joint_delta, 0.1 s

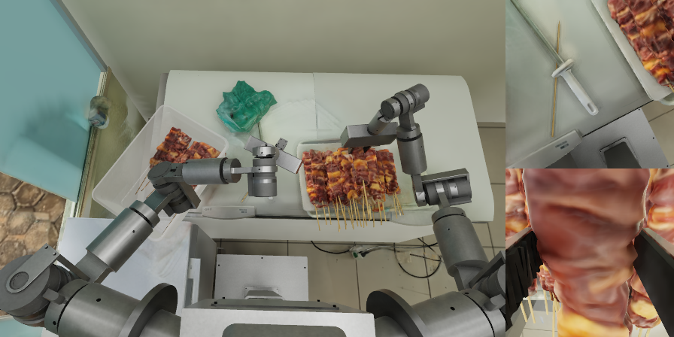R joints 153 -66 -113 -75 32 131 23, 525 -326 223, 0 0 -100, 10 -99 0, 48. L joints 19 102 -21 -73 -44 103 -62, 458 -36 313, 32 -20 -93, -46 -89 4, 96. Camera 72 42 1310, 32 1 -95, 2 -100 0

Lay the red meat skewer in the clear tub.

R500500500500500500500494 L490504570522432469457499
